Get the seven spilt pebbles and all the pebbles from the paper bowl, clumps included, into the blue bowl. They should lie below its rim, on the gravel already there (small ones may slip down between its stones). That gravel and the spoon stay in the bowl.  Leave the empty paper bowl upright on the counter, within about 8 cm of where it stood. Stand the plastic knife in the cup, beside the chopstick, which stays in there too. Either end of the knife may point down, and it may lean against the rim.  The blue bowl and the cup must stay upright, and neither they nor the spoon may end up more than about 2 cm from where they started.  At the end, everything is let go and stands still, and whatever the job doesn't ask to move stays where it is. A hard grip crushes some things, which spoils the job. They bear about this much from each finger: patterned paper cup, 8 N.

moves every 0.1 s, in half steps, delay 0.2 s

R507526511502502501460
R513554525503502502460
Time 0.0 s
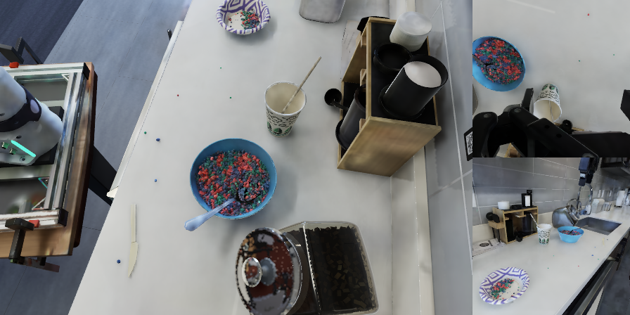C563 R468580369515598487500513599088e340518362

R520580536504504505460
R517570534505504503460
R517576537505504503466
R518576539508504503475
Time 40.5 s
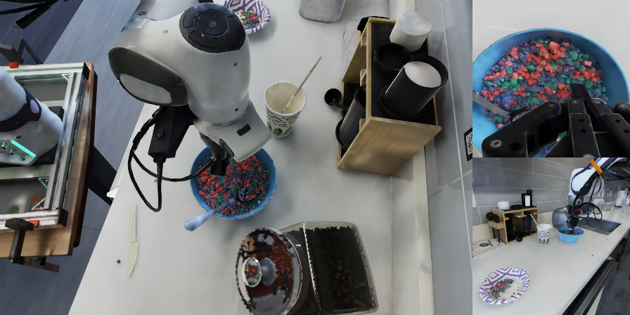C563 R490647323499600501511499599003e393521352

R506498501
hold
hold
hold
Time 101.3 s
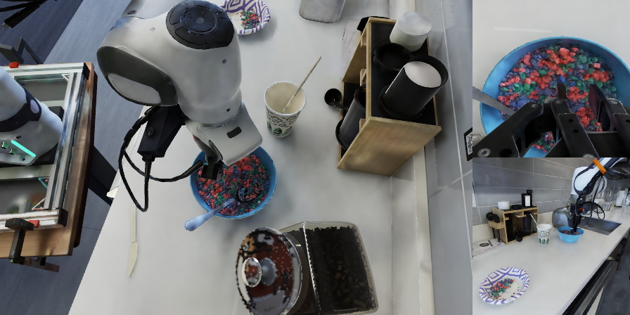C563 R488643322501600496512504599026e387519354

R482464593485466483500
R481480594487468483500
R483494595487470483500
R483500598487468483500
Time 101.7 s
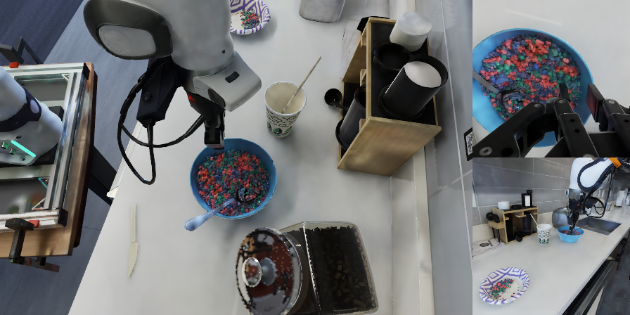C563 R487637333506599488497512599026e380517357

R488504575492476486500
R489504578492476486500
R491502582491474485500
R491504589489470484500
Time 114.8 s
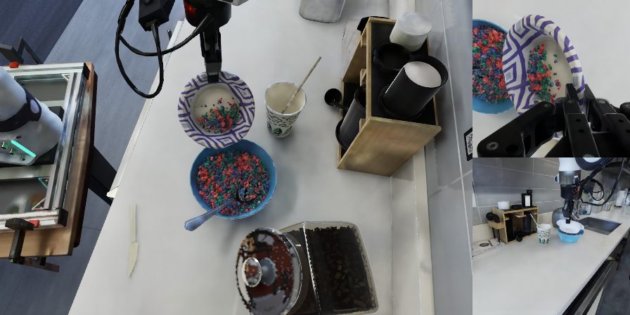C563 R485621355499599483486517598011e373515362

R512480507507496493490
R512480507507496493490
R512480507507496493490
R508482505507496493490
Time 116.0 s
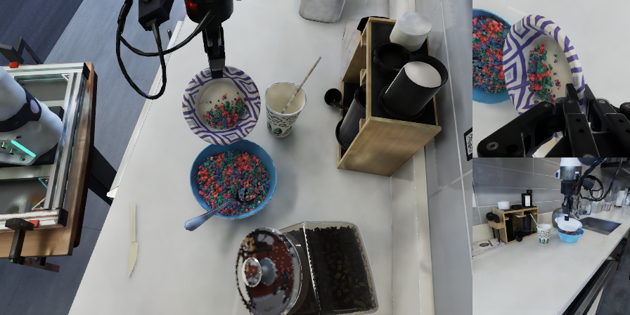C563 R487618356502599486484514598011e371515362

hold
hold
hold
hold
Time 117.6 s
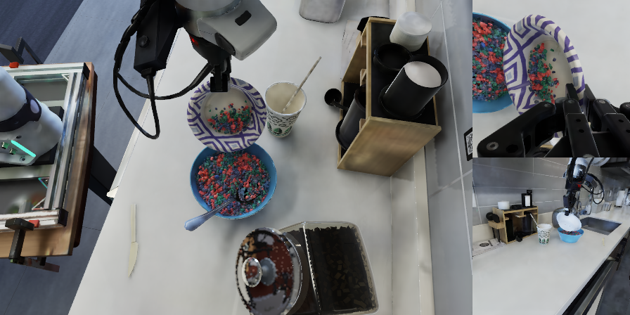C563 R493614344505597522504477597011e377516357

R530494471536512506490
R525496471535510505490
R523496472535510505490
R519496469534508502490
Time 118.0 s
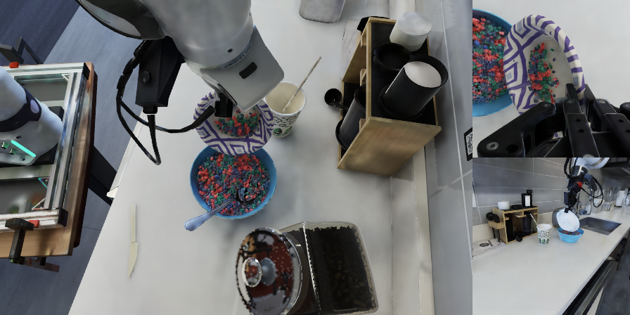C563 R495613339508593537511463592011e381517354

R516496467534508502490
R511496467537504502490
R509496468537500502490
R507498467538498500490
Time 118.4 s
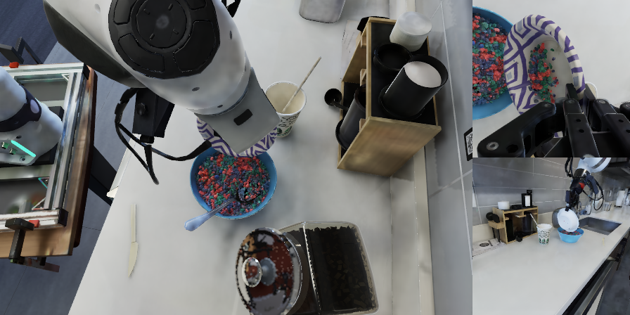C563 R496612333514584552516446583011e385519350

R507500467538496500490
R506502468538494500490
R506502468538494500490
R508504479528494501490
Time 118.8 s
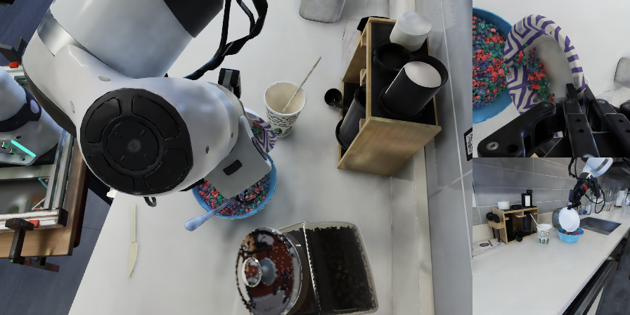C563 R495611328516575564515434574011e389521346

R508506479526494500490
R508504484523492500490
R507504485525492502490
R506504487520494503490
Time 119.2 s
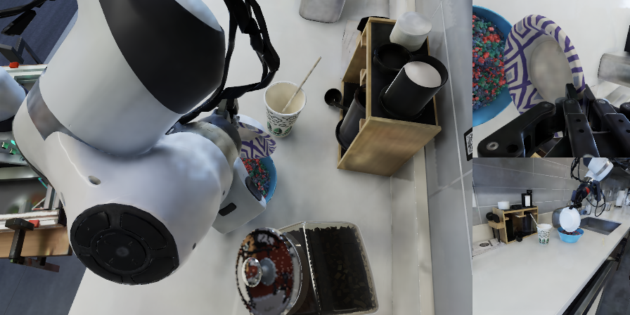C563 R495611324518566573512425565011e393523342

R506506487520494503490
R503508488520494503490
R503506488520494503490
R502508485521494501490
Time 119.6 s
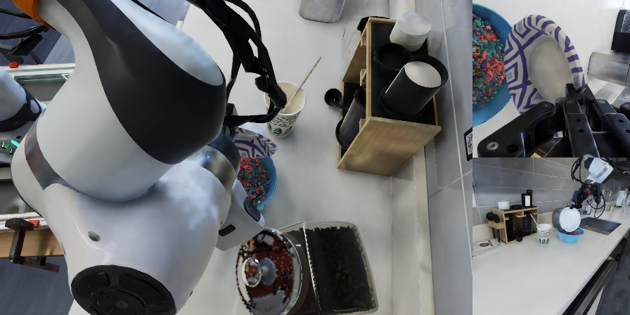C563 R495611322519560578511420559011e396525339

R503508488517494503490
R504508493512494503490
R506506499508492505490
R505504503507492504490
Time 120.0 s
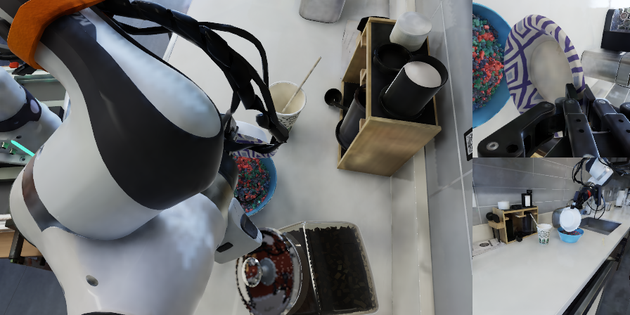C563 R495611320520555581510417554011e398527336

R504502505506494506490
R504504505506494506490
R503506502506496506490
R503506502504496505490
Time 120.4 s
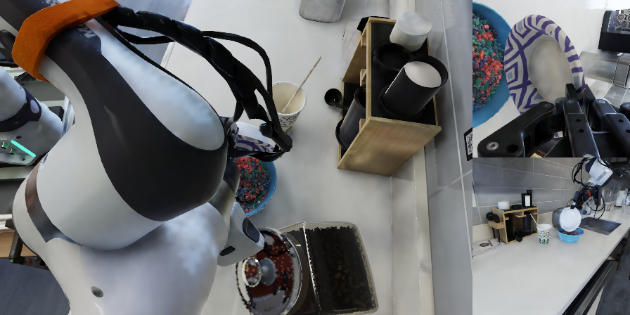C563 R495611320518554583509416553011e399528335

R503504499
hold
hold
R497496501
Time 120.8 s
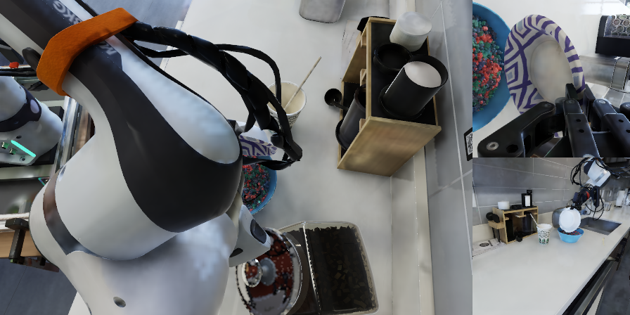C563 R496612320516552584509415552011e401530334

R497496501
R496498502
R498498503
R497498505
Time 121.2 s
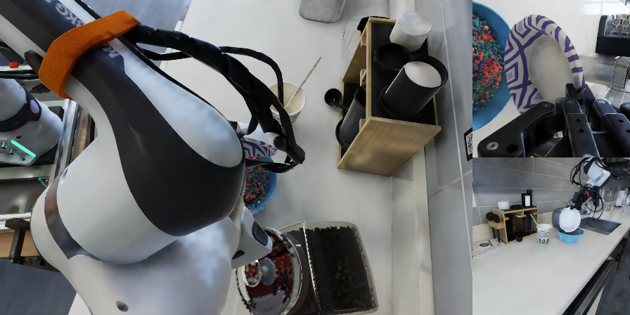C563 R496612320516552584510415552011e401530334

R497498505
R497498505
R496498502
R496500502
R496500502
R496502502
R496502502
R496504502
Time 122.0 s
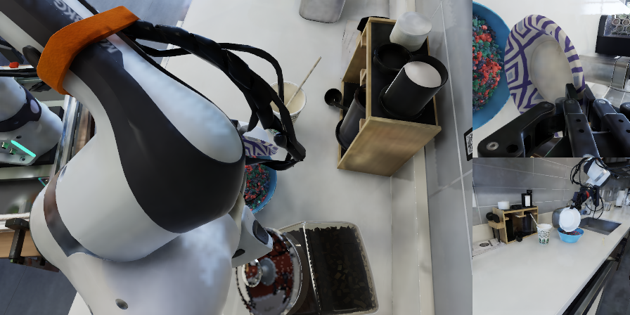C563 R496611320516553584510415552011e401530334

R497504501
hold
hold
hold
hold
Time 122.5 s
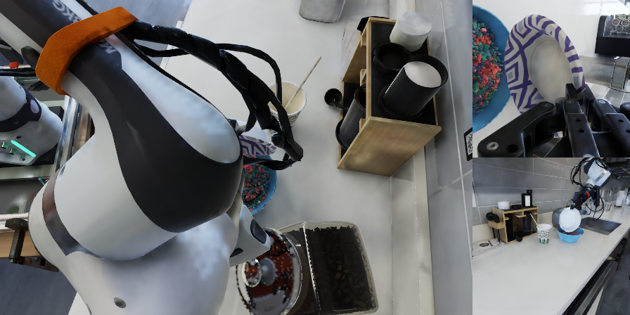C563 R495612320516553584510415552011e400529335

R504490519482500503490
R505478541468500506490
R504470561454500509490
R500462575447502509490
R486466586447496505490
R475476588451488502490
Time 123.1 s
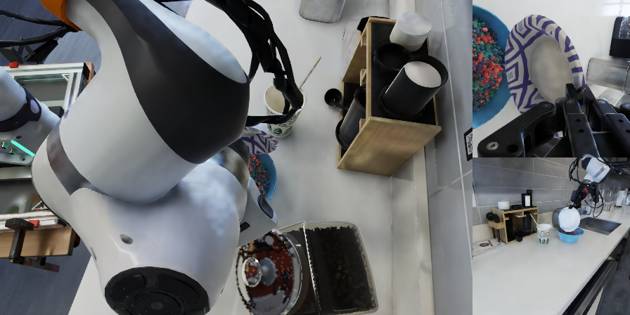C563 R497609326513567574513425565011e395525341

R462492587456482498490
R457508584459478498490
R463514562469482497490
R462516561471480498490
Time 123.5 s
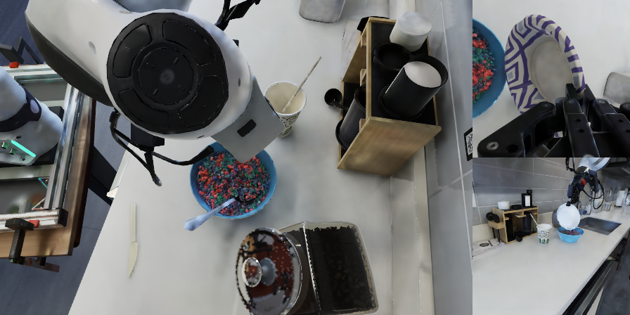C563 R492605342506583555505444583011e384518351

R459516562469478497490
R468514551472482496490
R466512561469480497490
R463510567467478496490
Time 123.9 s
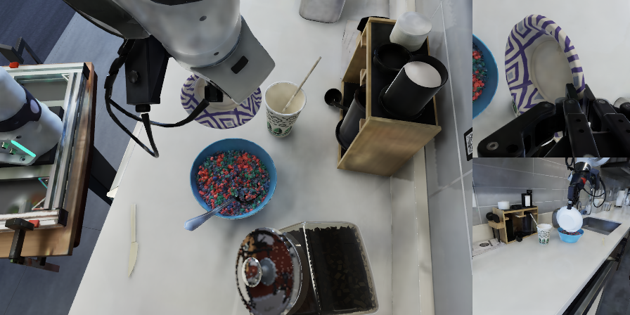C563 R487608352500590544495456590011e376516356

R470508555472482496490
R469508561470480495490
R467510564467478496490
R473508551472480496490
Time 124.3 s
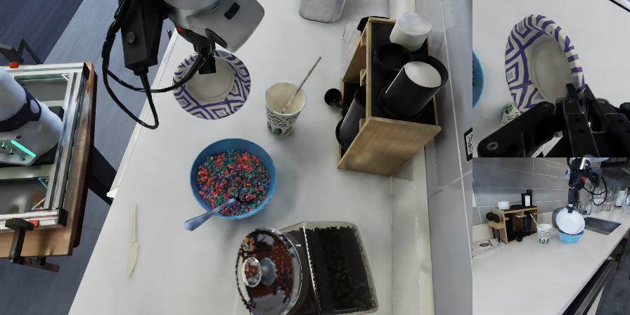C563 R481609362497595531484469594011e369515360

R476512561471478494490
R480514565470474491490
R490512550476480492490
R494516558478476486490
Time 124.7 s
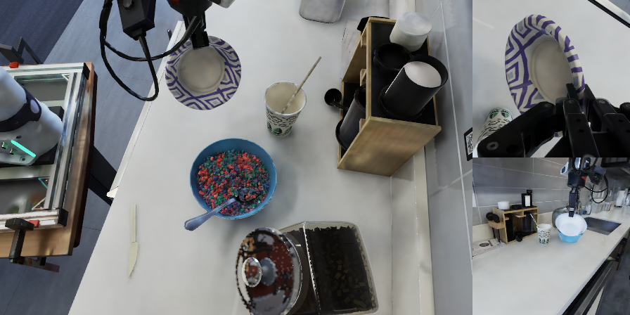C563 R476611372495598517472482594011e364515363

R501520562477472481490
R506526573474466477490
R506532584474462474490
R509532588474460474490
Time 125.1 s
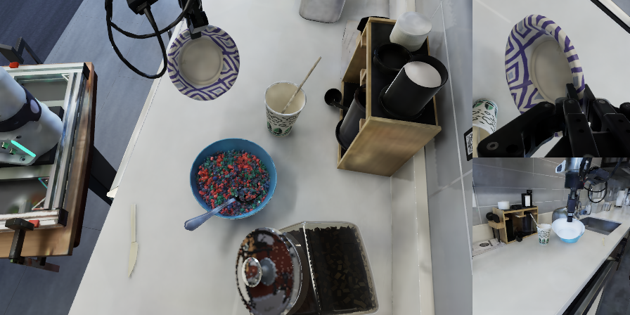C563 R476614380500600507459494591011e361515365

R509532588475460475490
R511530585475460475490
R514530587476460473490
R516532588476460473490
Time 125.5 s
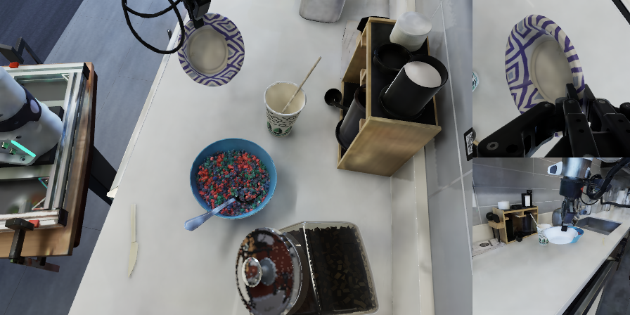C563 R476620394512599496441511580011e359515367

R516534591477460476490
R518536596477460476490
R521538598479460477490
R522538601479460477490
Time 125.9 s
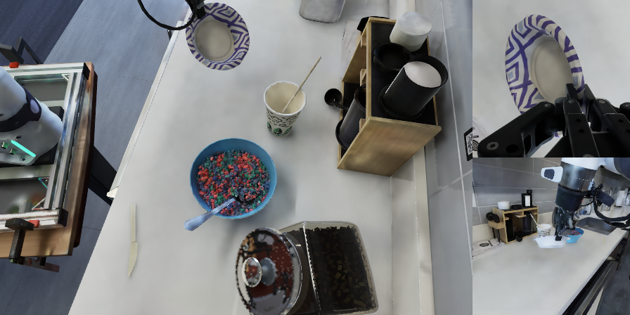C563 R476624406527595487429529564011e360515369

R522538601481460478490
R526540599481460478490
R530540599482460479490
R538546597484464476490
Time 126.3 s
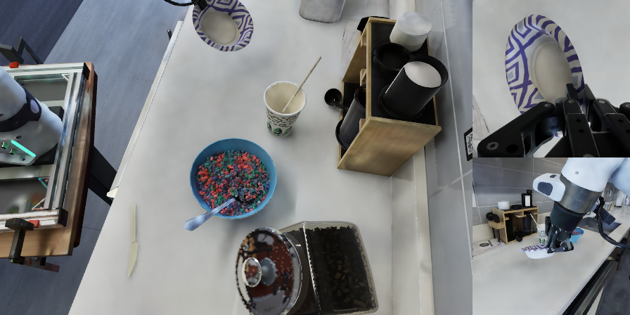C563 R475630420542589482422546542011e365516372

R545550597489466476490
R546542581495476482490
R550550574499482483490
R557552567499486478490
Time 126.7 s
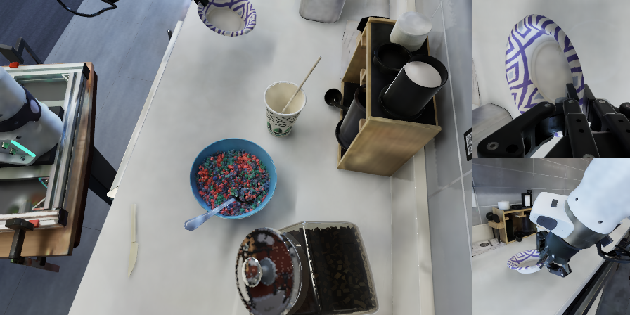C563 R476638431557580483422559521011e375517374

R558552565499488476490
R549540557502492482490
R544536554501496487490
R543528544503498488490
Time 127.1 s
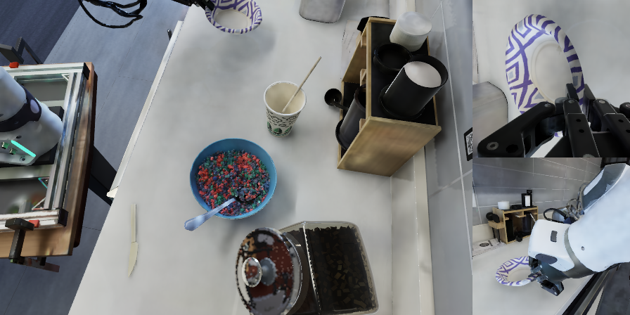C563 R479648437566574487427567512011e389520374

R542524538501498487490
R541522533503500488490
R539520529502502489490
R538514526504502490490
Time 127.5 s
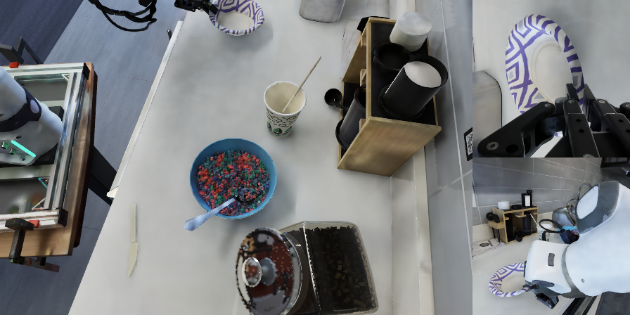C563 R481652440569571489429570509011e396523375

R538512526503502492490
R538510526503502492490
R536510525503502492490
R535510524503502492490
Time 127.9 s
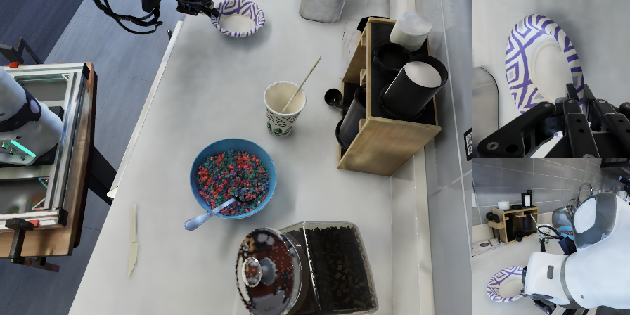C563 R482655441571569489431572508011e399525376

R532508520503502495490
R531506519503504495490
R530504516504504498490
R528504515504504498490
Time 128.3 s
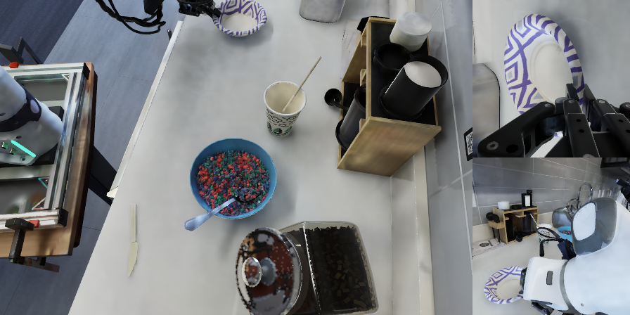C563 R483656442573568490433574507011e401526376

R528504515504504498490
R528504515
R525504513
R517502511
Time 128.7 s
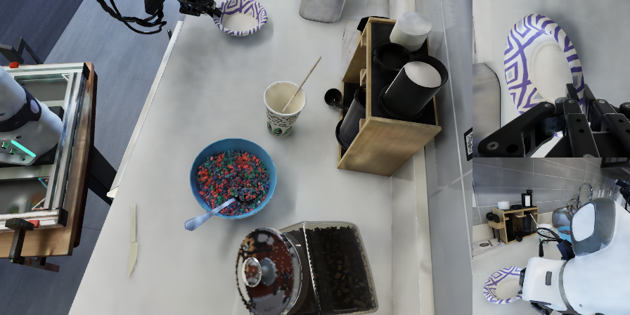C563 R484656443573567490433574508011e402527376

R508502505
hold
hold
hold
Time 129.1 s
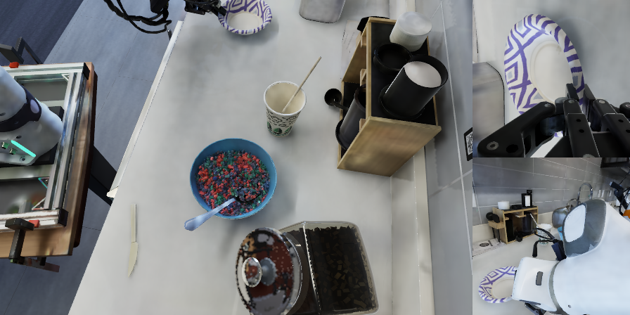C563 R486656444574567490434574509011e404528377

hold
R497502498500500500517
R497502498500500500517
R497502498500500500517
R498496499500500500507
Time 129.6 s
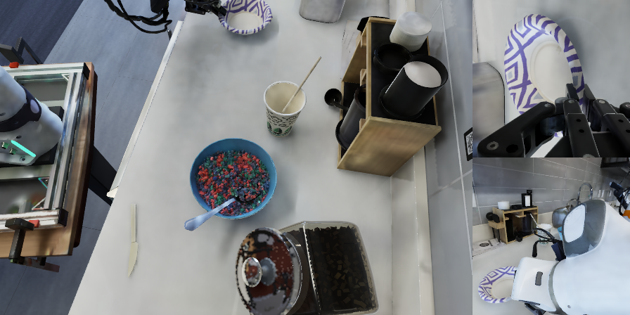C563 R486657444573567490434574509020e405529377

R501490498
R503486499
R503486499
R503486499
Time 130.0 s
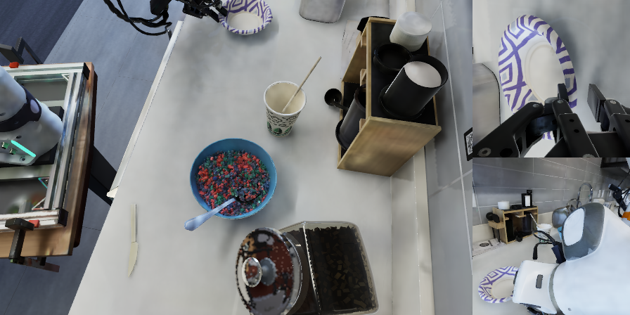C563 R486658444573568490433574510028e405529377

R501488498
R498490499
R498494499
R470474503
R442454506
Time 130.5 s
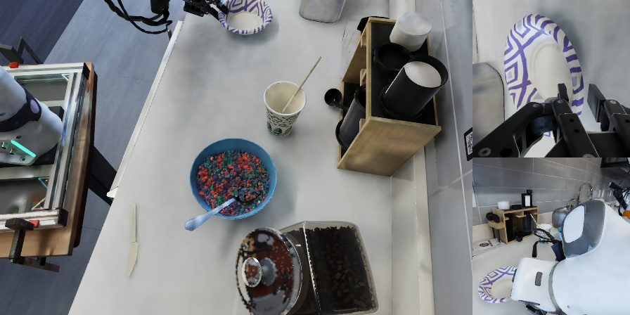C563 R487656444574567490434575510028e404528377

R433458475506514499505
R438468440509526496505
R457482433509524496500
R466496415512530496500
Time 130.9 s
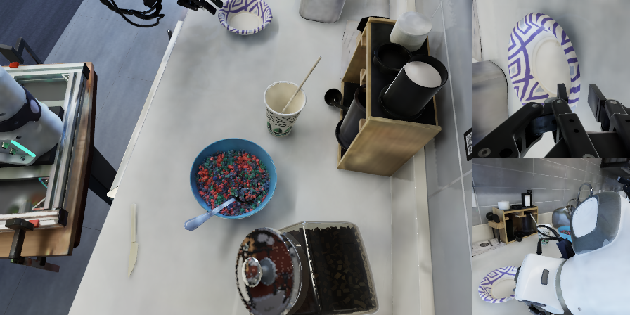C563 R481651444574566488435575515033e398525377

R470502405515536495500
R477506420514532497500
R476504414514534497500
R473502408517538496500
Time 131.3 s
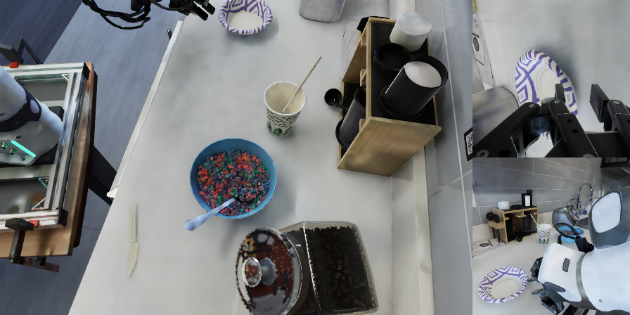C563 R477650434574565482441575529033e391522376

R477502424512532496500
R474500418515534495500
R473502412516538493500
R476502426512530496500
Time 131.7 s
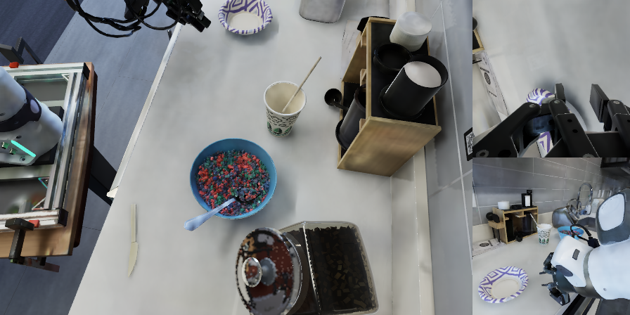C563 R475651423572564475449574543033e386520375

R474502418515534495500
R473502412517538496500
R475502427514530497500
R473502422514532497500
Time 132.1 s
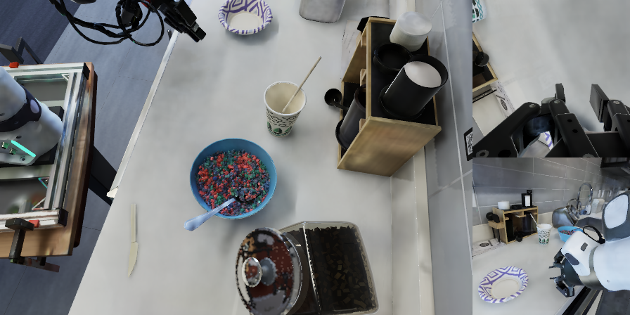C563 R472651411569564466462572558033e381518374

R469504417519536496500
R473506434515528498500
R472506428518532497500
R470506420518534497500
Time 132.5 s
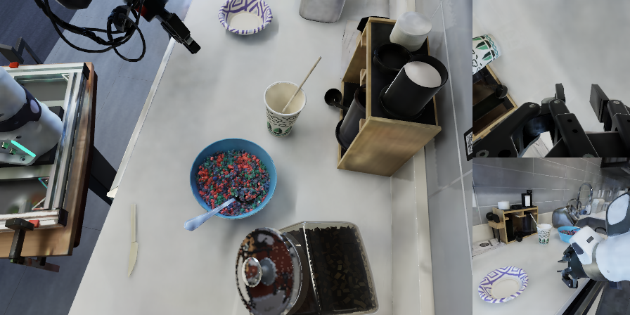C563 R469651400566564460475569568033e377517373

R472506435515528498500
R472506428518530497500
R469508422521536497500
R474508436517528499500
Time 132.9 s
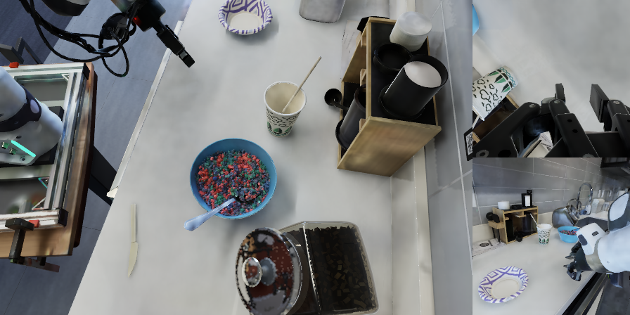C563 R467651391562565455486565575033e373516372

R472506428517532499500
R469506422518534497500
R473506438515528498500
R471508430518530497500
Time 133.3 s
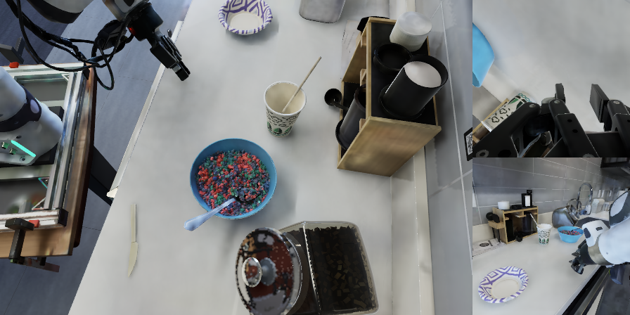C563 R464651381556567450502559581033e369516371

R470508424519534496500
R473508438517528496500
R471508430518532497500
R470508424519534496500
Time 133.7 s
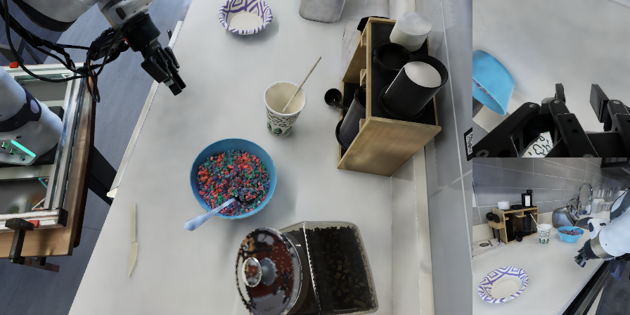C563 R462652370550569447517552583033e365515370

R474508439515528498500
R471508433518530497500
R468508426521534497500
R472508440518528497500
